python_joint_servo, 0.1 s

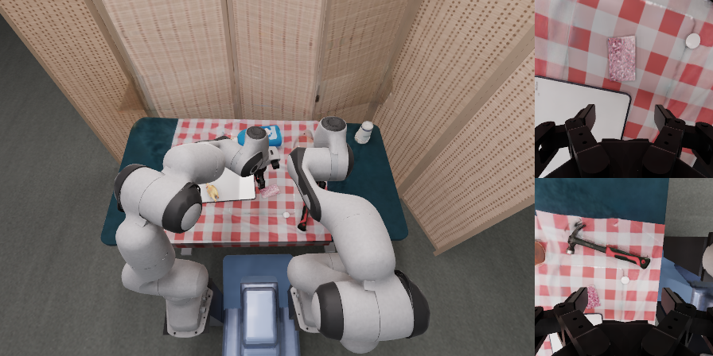R joints 0 -40 0 -152 0 113 44, 338 -251 312, 1 0 -100, -100 -2 -1, 85. L joints -8 9 -24 -132 5 140 -6, 443 -35 149, 0 0 -100, -97 -26 0, 68. Camera -198 -43 1251, 51 -2 -86, -3 -100 1
right.servo_j([0.003, -0.691, -0.006, -2.657, -0.002, 1.974, 0.766])
right.gripper.move(0.085)
left.servo_j([-0.147, 0.151, -0.422, -2.296, 0.091, 2.437, -0.109])
left.gripper.move(0.068)

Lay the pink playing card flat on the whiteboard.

left.servo_j([-0.185, 0.248, -0.414, -2.228, 0.159, 2.455, -0.202])
